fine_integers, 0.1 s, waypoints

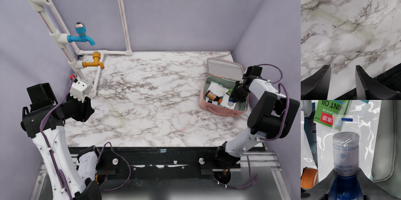R 332 -442 63, 34 -15 -93, -50 -87 -4, 22. L 181 298 264, 66 -37 -65, -49 -87 0, 32. Camera -110 44 852, 49 -1 -87, -1 -100 0
33205,-44189,6310,29236,-7912,5766,2152,18089,29832,26408,25859,-6828,11939,3219

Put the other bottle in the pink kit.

33710,-45414,5463,28473,-8264,6223,3392,18090,29778,26423,25852,-6869,11923,3112
